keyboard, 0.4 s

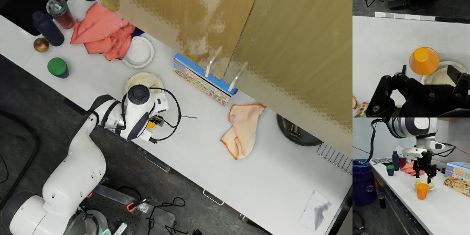R -117 1345 276, 0 100 -1, -87 0 49, 88. Camera 1460, 0 98 20, 100 0 0

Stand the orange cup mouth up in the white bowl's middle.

> f34 s2
